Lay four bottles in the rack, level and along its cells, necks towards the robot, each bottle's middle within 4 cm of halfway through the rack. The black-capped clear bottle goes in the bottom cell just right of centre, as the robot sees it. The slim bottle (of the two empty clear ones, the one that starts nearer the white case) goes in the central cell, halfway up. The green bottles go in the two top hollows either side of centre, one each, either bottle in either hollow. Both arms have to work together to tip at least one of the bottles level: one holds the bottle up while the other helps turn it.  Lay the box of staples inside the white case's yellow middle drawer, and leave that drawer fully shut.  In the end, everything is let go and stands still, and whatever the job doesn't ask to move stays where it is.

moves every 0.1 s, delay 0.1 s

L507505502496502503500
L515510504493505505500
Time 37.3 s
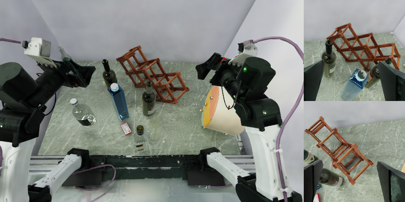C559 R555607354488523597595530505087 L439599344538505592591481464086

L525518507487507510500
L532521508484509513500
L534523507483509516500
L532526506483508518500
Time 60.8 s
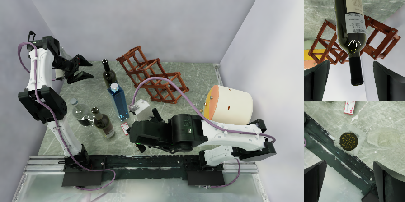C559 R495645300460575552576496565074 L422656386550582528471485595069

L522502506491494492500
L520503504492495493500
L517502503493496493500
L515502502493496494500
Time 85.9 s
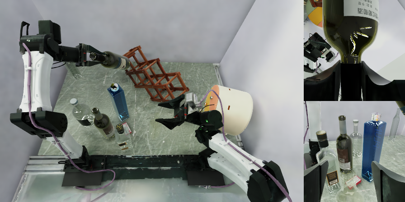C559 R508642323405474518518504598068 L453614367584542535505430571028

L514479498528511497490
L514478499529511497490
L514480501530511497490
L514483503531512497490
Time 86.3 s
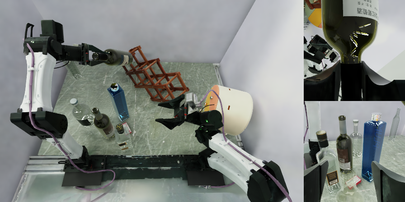C559 R508642323405474518518504598068 L455613369586537535508422562028

L514484504531512497490
L514485505532512498490
L516493511535514498490
L518502518538516498490
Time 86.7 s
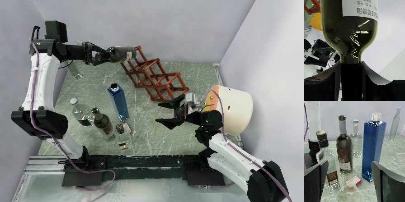C559 R508642323405474518518504598068 L458614371588532535511414550028

L518509522541517498490
L517514525543518498490
L515519527544518498490
L513522527545518498490
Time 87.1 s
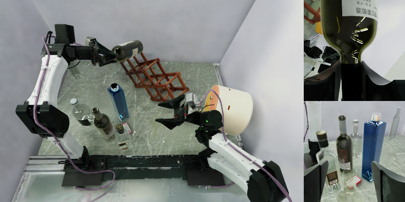C559 R508642323405474518518504598068 L462621376592524530515406529028

L512524527545517498490
L511525526545516498490
L510517520540513498490
L511518520535511498490
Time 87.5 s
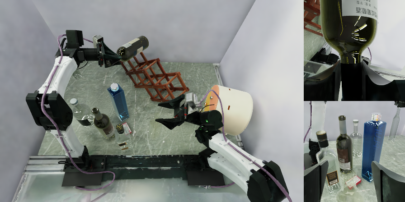C559 R508642323405474518518504598068 L464632385596517524516401505028

L512519521530509498490
L512521522528508498490
L515526523523506499490
L518528523520504499490
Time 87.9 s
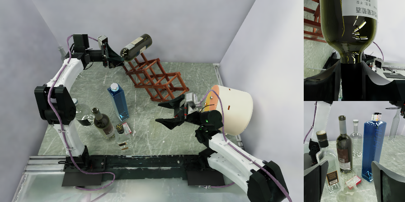C559 R508642323405474518518504598068 L466641391597513521515402491028

L518525520519503500490
L519523518518503500490
L516519514517502500490
L513519513516501499490
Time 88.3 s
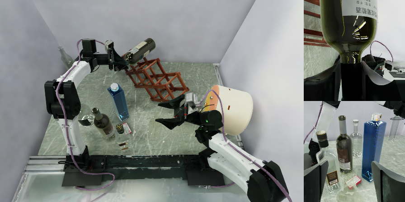C559 R508642323405474518518504598068 L470652396598512518514402487028

L509519510515500500490
L507519508513499500490
L504519508508498501490
L502520508504497501490
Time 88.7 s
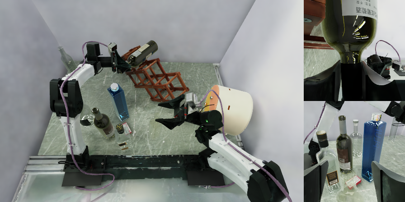C559 R508642323405474518518504598068 L472657397598510516513402483028

L501523509500495502490
L501527510497494503490
L501529510495493504490
L500530511493492504490
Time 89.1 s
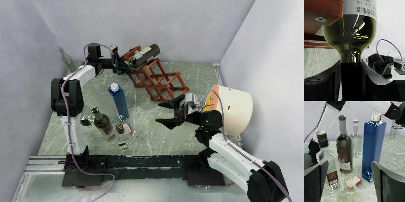C559 R508642323405474518518504598068 L472660397598510515512402483028

L500530511493491505540
L500531511492491505540
L499532511492491505540
L499533510491491505511
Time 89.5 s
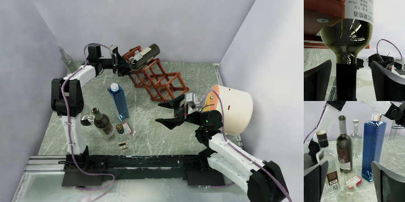C559 R508642323405474518518504598068 L473660397598510515513402483065

L500534510490491505507
L499535510490491505500
L486533507490492505500
L472530504490493505500
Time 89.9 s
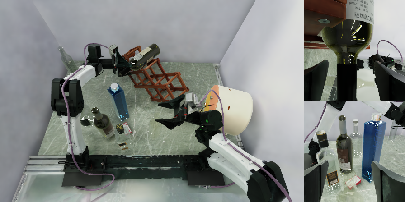C559 R508642323405474518518504598068 L473660397598510515513402483073

L462530502490494505500
L455527500492496504500
L458528502494497504500
L466531502494499503500
